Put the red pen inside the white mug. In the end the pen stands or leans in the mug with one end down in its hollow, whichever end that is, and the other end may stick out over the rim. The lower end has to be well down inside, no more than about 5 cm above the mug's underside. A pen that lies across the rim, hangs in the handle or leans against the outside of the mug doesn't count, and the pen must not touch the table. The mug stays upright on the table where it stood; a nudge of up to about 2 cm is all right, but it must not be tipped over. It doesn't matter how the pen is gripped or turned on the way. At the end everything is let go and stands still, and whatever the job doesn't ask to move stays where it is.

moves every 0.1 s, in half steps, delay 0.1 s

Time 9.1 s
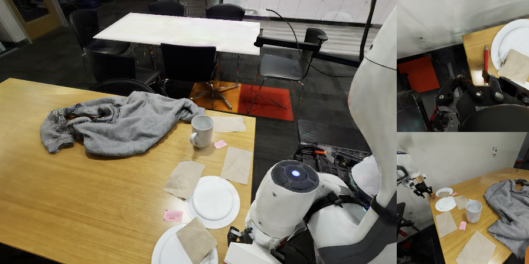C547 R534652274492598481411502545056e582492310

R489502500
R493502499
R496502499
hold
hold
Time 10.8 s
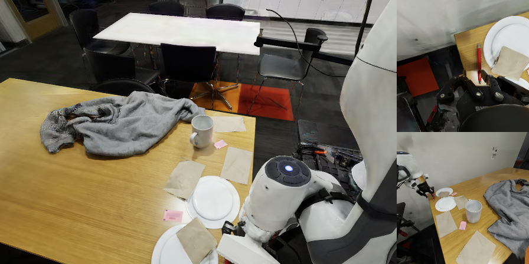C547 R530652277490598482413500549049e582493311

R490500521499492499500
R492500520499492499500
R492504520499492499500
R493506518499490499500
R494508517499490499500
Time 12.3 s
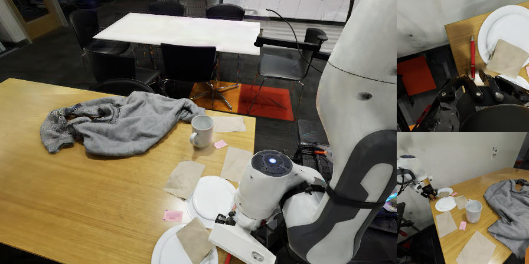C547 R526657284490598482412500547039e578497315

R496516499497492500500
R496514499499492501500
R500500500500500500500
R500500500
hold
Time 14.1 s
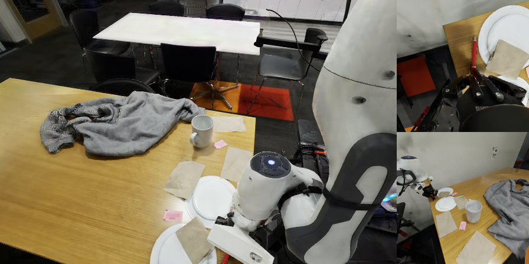C547 R525658284489598482412499547012e577498314

R504480516508500494490
R501458530517498491490
R499420558531496486490
R494382574541496482490
R487354581545496480490
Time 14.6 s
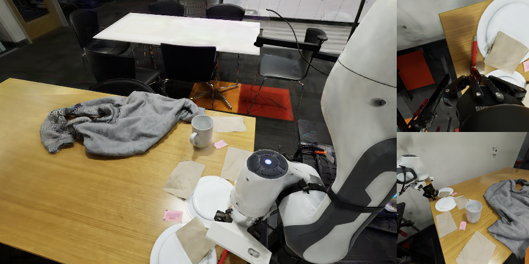C547 R526656292493599492411498545012e581495309

R486340579545496480490
R487346586545498480490
R487358600545498480490
R486372610548498480490
R485380615548498480490
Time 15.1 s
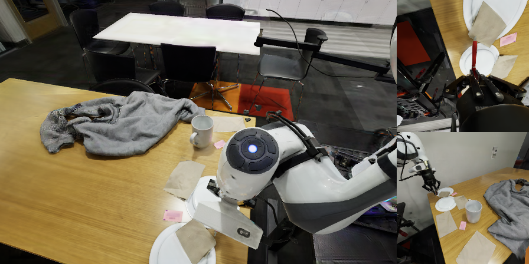C547 R523633312505597524408495540012e597483299

R482388615548498480490
R479392615548496480490
R480410591540498483490
R483430565530498487490
R486448540521500490490
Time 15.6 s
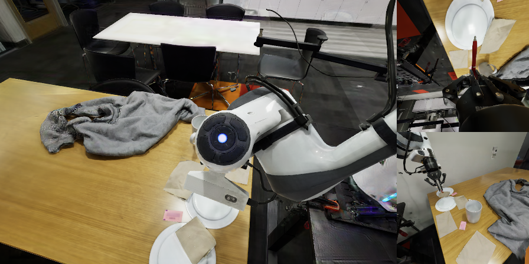C547 R520616336514584552407494535012e600482299

R489460525517500491490
R490464516513500493490
R490468510511500494490
R490468507508500494490
R492468506508500494490
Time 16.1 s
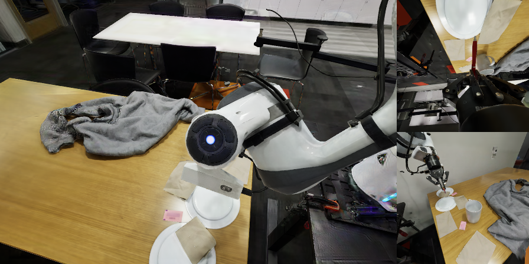C547 R519612343516579560406494534012e599483298

R493468504508500494490
R493468504508500494490
R494472500506502494490
R494474494
R493476490
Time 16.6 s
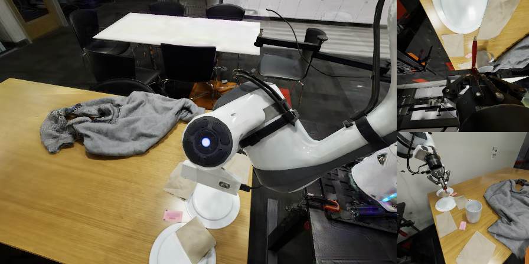C547 R519610346518576563406494533012e598484297

R494478489
R496478487
R497478486
R497482486
R499488487
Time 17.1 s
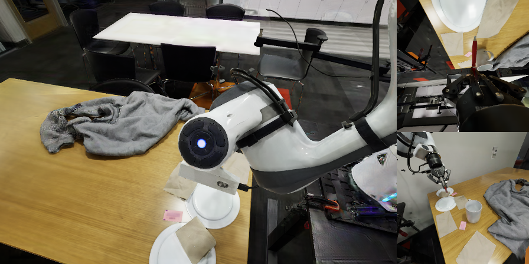C547 R518609346518574564406494534012e598484297

R503494492
R506500494
R506502497
R504502499
hold
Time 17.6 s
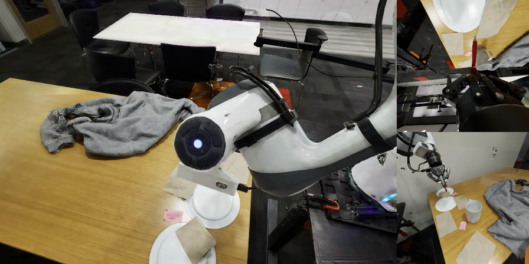C547 R518608345519574564406495534012e598484296

hold
hold
hold
R499488527508498497490
R494478554516496493490
R487468581525494489490
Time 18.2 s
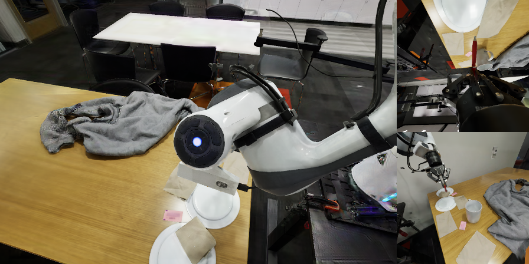C547 R518607346520574564406496534012e598484296

R480462596533492487490
R473462603537492486490
R472472585531492489490
R468476586533492487490
R466474591535492487490
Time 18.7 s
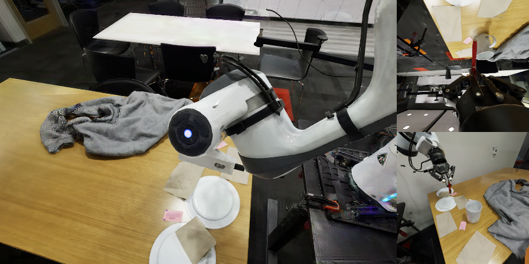C547 R518601360524564573405499532012e595486296

R465470600538492484490
R466474585533492487490
R463478588525492491490
R462478592520492494490
R461476602516494496490
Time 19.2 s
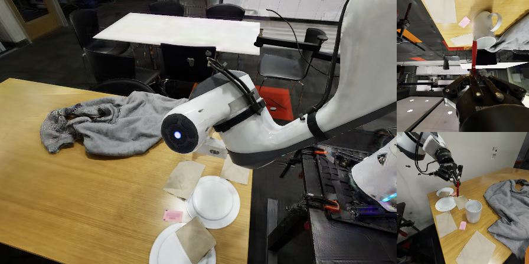C547 R516596374527551582405501530012e590491294

R462482586511494497490
R455506585510492499490
R451526584507490499490
R446540585507490499490
R453566558507490499490
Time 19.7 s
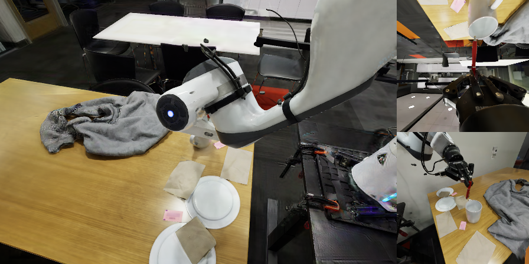C547 R513594389528548583405501531012e585494297

R458588528507492499490
R463606500507492499490
R467594490506492500490
R472598486504494504490
R476602484503496506490
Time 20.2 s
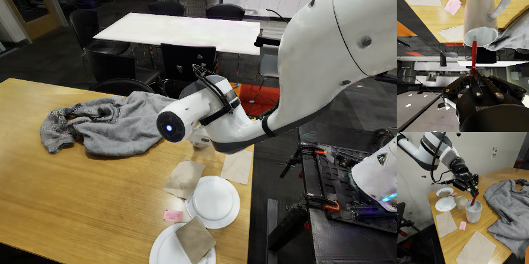C547 R510606392527545585404503529012e578503297

R477594489501498507490
R480590494503498506490
R480584500503498506490
R482576501501498507490
R482568504500498506490
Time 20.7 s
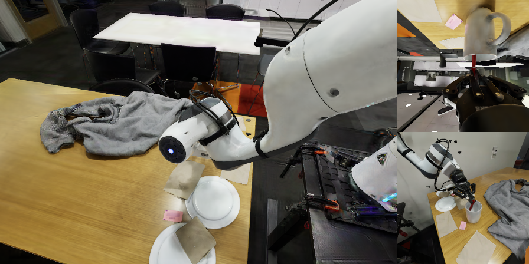C547 R509618389527544586404503528012e574511295

R482558504500498506490
R483548503500498506490
R484540504499498507490
R486536503499498507490
R486534503499500507514
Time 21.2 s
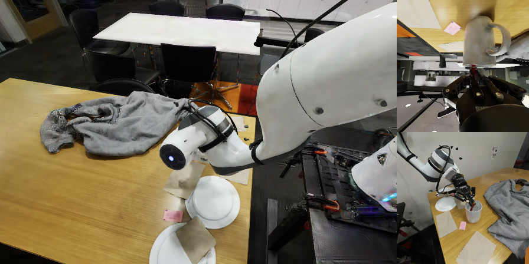C547 R509623389527544586404503528012e572515295

R487532504499500507514
R487532504499500507514
R487530504500498506506
R490526504
R493518504
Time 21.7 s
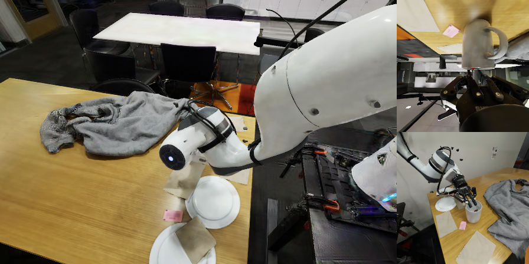C547 R508625389526545585404501528026e571516295

R494508503
R496500501
R497496500
R497494500
R500494500
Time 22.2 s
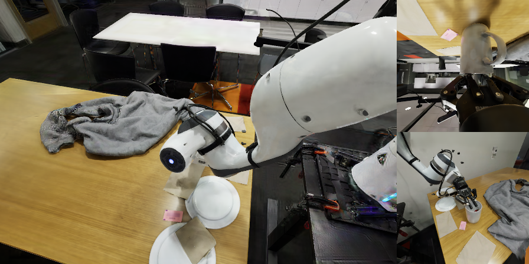C547 R507628389525545586404500528026e570518296

R497474486
R494456475
R490426453
R490400434
R493388428500502497540
